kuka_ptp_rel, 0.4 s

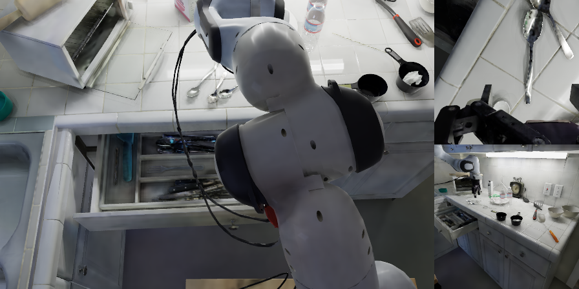R joints 39 33 -34 -94 20 121 55, 666 126 307, 0 0 -100, 82 58 -1, 85. Camera -16 209 1165, 46 0 -89, -1 -100 -1

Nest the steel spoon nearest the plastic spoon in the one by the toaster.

PTP_REL {A1 1.43, A2 0.74, A3 -1.84, A4 0.30, A5 1.39, A6 -0.44, A7 -0.54}
GRIP(85.2)
